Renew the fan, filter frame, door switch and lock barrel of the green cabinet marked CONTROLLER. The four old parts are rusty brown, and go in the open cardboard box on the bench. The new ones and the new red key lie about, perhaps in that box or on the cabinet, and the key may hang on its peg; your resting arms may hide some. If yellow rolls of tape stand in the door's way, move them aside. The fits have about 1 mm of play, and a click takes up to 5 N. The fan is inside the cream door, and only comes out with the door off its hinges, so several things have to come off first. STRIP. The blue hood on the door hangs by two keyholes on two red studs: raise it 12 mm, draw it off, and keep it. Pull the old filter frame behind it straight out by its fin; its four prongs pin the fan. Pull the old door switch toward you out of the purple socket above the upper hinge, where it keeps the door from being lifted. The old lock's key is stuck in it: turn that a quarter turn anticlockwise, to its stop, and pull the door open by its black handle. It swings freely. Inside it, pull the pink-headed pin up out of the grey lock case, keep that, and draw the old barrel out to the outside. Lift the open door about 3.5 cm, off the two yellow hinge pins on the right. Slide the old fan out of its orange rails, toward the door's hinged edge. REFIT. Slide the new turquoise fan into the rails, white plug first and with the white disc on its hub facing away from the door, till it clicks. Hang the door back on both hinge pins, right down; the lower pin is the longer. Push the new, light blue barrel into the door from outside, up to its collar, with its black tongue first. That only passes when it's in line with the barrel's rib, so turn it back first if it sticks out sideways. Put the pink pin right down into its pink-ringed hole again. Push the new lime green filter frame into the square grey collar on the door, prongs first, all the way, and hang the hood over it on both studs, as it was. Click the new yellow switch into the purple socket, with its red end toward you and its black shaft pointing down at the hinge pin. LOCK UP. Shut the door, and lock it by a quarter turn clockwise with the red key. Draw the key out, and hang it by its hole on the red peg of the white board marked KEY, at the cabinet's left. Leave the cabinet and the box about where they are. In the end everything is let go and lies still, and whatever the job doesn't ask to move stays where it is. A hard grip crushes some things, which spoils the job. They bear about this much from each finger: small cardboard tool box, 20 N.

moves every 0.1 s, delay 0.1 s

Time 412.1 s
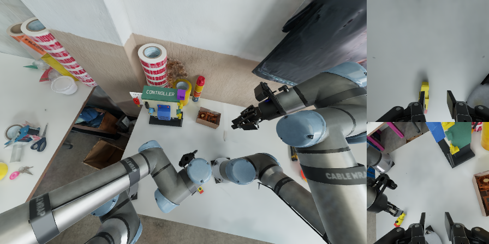C567 R561612292446584488540537584032 L529673231514598487582496558037

L502508483501508502500
L501504491501504501500
L500502496
hold
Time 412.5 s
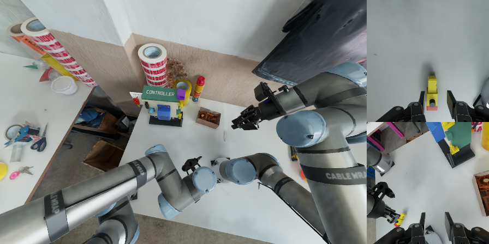C567 R561612292446584488540537584032 L530675227511598487585497552037

hold
hold
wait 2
L500506499499500500506
L500512497499501501506
